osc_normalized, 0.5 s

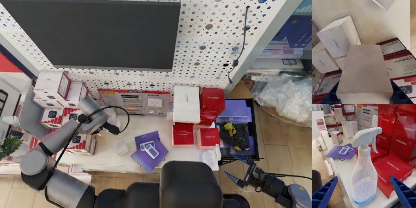R 199 -320 203, 48 83 -29, 87 -50 0, 90. L 362 381 225, 6 19 -98, -95 31 0, 59. Camera 78 55 1200, 41 2 -91, 5 -100 0

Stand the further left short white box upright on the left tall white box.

[0.000, 0.000, 0.000, 0.000, 0.000, 0.000, -0.79, 0.135, 0.090, -0.002, 0.004, 0.004, 0.241, 0.64]
